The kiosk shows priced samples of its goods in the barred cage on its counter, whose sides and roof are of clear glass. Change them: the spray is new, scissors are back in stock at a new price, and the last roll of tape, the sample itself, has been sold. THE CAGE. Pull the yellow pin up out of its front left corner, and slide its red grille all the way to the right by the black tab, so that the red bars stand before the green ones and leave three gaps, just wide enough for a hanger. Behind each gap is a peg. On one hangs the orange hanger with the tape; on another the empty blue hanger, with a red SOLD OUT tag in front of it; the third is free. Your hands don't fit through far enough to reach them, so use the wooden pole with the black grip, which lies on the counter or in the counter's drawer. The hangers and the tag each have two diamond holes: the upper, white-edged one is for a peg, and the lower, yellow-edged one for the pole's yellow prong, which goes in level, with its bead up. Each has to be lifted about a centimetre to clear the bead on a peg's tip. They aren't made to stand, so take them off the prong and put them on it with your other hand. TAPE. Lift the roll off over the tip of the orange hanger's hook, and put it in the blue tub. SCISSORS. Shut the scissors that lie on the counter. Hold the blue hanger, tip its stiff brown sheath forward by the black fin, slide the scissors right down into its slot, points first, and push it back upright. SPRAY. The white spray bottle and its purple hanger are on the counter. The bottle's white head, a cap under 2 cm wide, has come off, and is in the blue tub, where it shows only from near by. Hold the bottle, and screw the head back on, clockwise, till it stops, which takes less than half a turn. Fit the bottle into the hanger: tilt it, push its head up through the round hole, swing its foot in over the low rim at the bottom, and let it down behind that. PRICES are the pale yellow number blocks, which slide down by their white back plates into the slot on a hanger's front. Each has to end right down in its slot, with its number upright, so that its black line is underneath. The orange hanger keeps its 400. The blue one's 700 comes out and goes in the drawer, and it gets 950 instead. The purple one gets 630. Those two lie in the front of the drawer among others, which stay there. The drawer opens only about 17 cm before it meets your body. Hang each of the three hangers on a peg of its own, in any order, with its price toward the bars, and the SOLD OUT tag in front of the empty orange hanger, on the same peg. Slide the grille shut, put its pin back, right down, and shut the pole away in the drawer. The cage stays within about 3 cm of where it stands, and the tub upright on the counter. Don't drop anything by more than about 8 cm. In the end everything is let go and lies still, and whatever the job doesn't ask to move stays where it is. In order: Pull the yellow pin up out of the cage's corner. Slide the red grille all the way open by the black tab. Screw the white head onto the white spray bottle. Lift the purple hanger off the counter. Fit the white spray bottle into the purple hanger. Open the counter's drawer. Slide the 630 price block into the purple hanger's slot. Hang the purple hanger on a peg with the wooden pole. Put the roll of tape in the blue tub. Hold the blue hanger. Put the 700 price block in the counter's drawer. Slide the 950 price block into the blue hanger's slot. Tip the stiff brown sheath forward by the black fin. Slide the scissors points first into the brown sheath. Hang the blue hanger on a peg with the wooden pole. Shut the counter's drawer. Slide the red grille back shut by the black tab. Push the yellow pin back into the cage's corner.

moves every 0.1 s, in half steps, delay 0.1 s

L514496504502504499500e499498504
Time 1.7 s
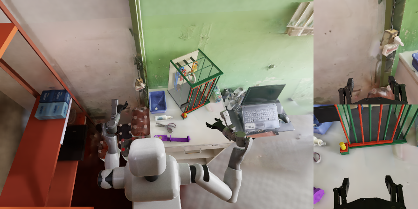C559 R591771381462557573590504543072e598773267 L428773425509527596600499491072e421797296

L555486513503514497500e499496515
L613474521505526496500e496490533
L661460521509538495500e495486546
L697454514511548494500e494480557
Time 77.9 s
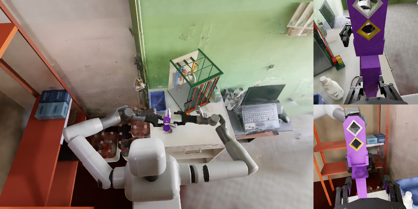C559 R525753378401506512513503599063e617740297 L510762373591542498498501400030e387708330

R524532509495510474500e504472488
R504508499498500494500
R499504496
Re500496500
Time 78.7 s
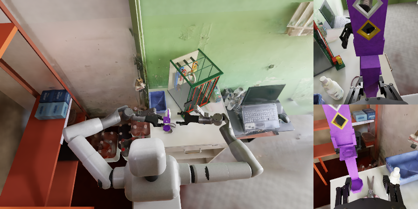C559 R530759381405524519520503598063e618734294 L510762373591542498498501400030e387708330

R491562549495520491500e492542513
R481606582490532482500e481576525
R473622594493536479500e472592537
R466606586497532480500e467582539
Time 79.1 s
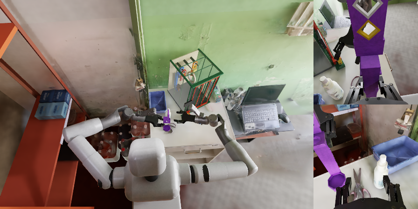C559 R528779396415537537541503591063e616744298 L510762373591542498498501400030e387708330

R472566554499520485500e474554530
R484522520500506494500e488522515
R495502504
hold
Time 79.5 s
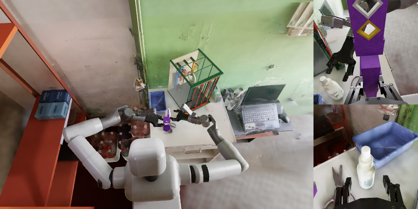C559 R525787403421542544549500587063e612754302 L510762373591542498498501400030e387708330

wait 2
R491508503
R482516508
R483514506
R482510508
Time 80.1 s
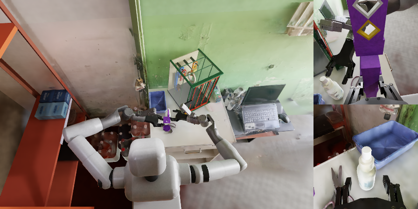C559 R522789404421543544549500587063e611755303 L510762373591542498498501400030e387708330

R481510513
R477510512
R479510511
R480510511
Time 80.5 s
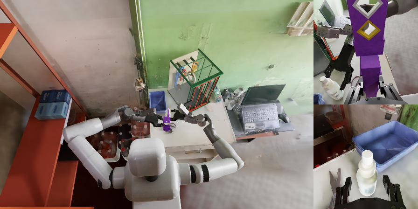C559 R519791406421543544549500587063e608759306 L510762373591542498498501400030e387708330

R482510510
R486506509
R493502504500500500460
R499500503500500500460
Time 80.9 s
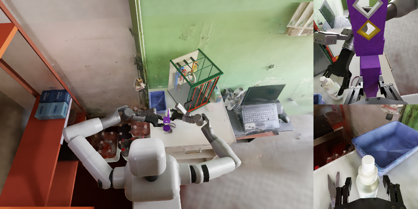C559 R515793407421543544549500587051e606761308 L510762373591542498498501400030e387708330

R500502500500500500460
R500502500500500500460
R500502500500500500460
R500500500500500500461
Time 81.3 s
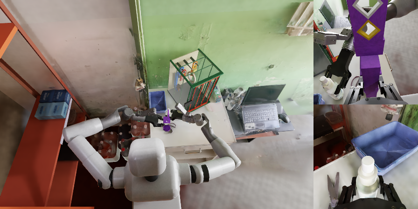C559 R516793407421543544549500587040e606761308 L510762373591542498498501400030e387708330

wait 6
R498490501
R498476501
R500472500
R501468502
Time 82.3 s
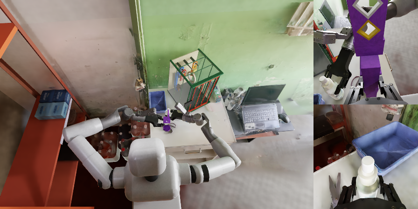C559 R515791407421543543548501587040e606761308 L510762373591542498498501400030e387708330

R501466502
R501462502
R501472502
R501484502
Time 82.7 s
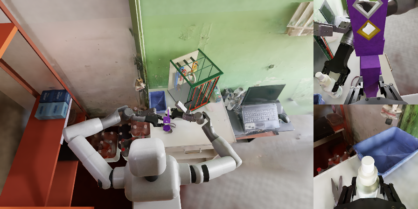C559 R515785407421543544549501587040e607759309 L510762373591542498498501400030e387708330

R501492502
R501494502
R501494502
R500496500
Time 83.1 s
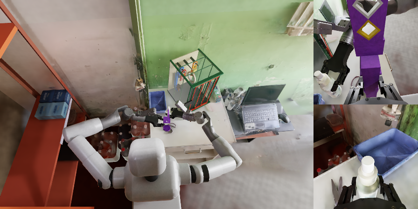C559 R515785407421543544549500587040e607759309 L510762373591542498498501400030e387708330

hold
hold
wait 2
R508492493508498497490e507494489
R525474473521492489490e523478467
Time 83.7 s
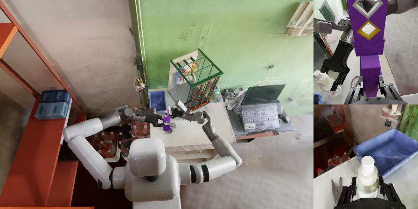C559 R516783407421542544548498588040e609757306 L510762373591542498498501400030e387708330

R536458444534482476490e536458445
R530454420540474468490e540442438
R513466415537470466490e535438446
R502484436523478475490e521454468
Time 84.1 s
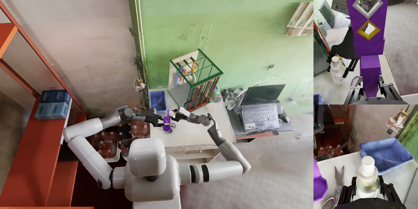C559 R521774394422546543529466589040e614750299 L510762373591542498498501400030e387708330

R499498471509490489490e508478487
R499502492
hold
hold
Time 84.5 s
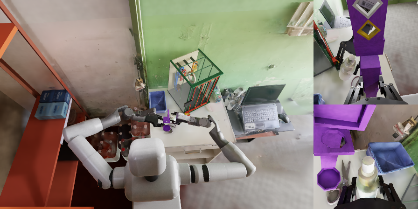C559 R521774390423548542524461589040e616745295 L510762373591542498498501400030e387708330

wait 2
R496502493
R491502486
R491500486
R492500488
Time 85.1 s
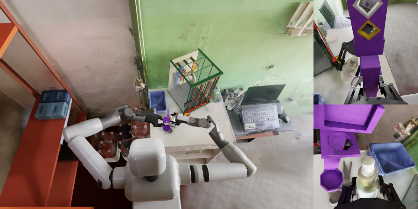C559 R520774388423548541523461589040e617744295 L510762373591542498498501400030e387708330

R492500490
R492502488499500503490
R494502489
R495502491
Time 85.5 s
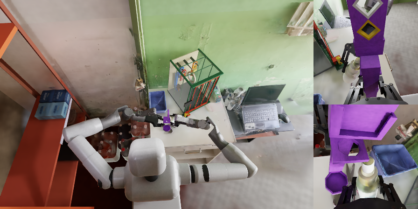C559 R518774386422548541524461589040e617743294 L510762373591542498498501400030e387708330

R496500493
R496500493
R497500492
R496502493
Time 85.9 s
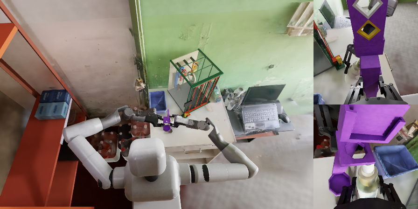C559 R517774384422548541524461589040e617741293 L510762373591542498498501400030e387708330

R496502493
R496500493
R497500492
R496500493
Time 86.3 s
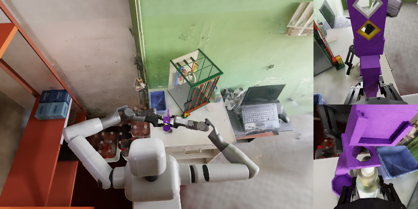C559 R516774383422548541524461589040e618740293 L510762373591542498498501400030e387708330

R496502493
R496502493
R496502495
R499500496
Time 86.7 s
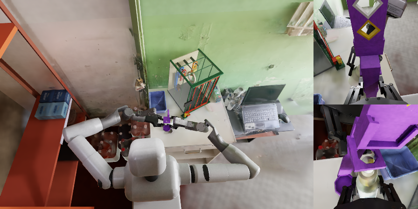C559 R515774381422548541524461589040e618739292 L510762373591542498498501400030e387708330

hold
hold
hold
hold
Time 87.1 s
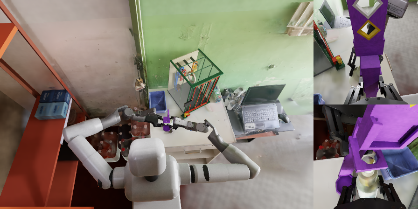C559 R515774381422548541524461589040e618739292 L510762373591542498498501400030e387708330

R498498501
R498496501
R498494501
R497494499
R497492497
R499488496
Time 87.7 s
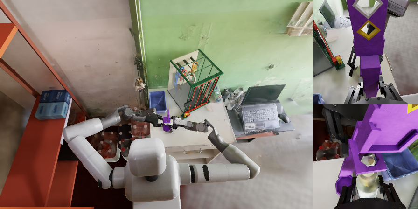C559 R515773381422547541524462589040e618738292 L510762373591542498498501400030e387708330

R499488496501500502490
R499492496
R498492494
R498490494
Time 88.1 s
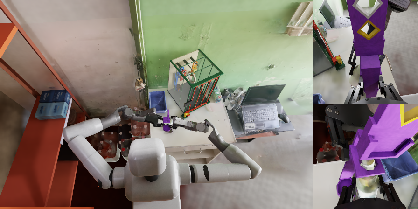C559 R515771380422547541524462589040e618736292 L510762373591542498498501400030e387708330

R499490496
R497490497498500501490
R497490497
R496488495
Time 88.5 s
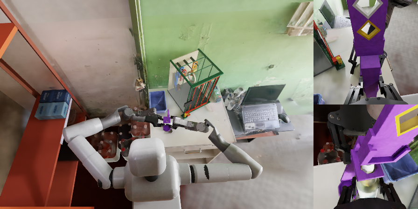C559 R514769379422547541524463589040e619734292 L510762373591542498498501400030e387708330

R499494496496500501490
R499500496492500503490
R499500496491500505490
R499500496491500505490
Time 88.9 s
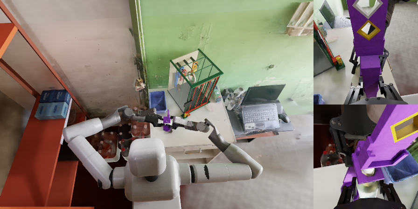C559 R513767378420547539525467591040e619735292 L510762373591542498498501400030e387708330

R499502496489500506490
R497500497490500508490
R497500497490502508490
R497502497489500506490
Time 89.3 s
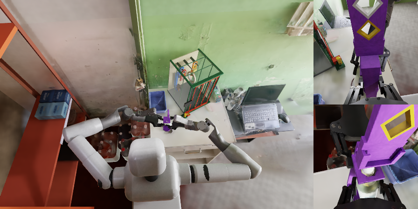C559 R513767377418545536526475593040e618737292 L510762373591542498498501400030e387708330

R499502496489500506490
R497498499490500508490
R499500496489500506490
R497500497489500506490
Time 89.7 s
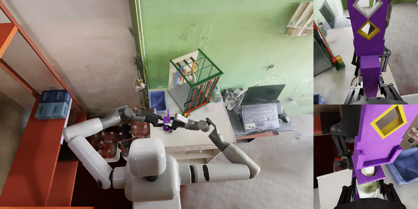C559 R512768376416544532527483595040e618739293 L510762373591542498498501400030e387708330

R497500497489500506490
R497500497489500506490
R499500496489500506490
R498500494490502508490
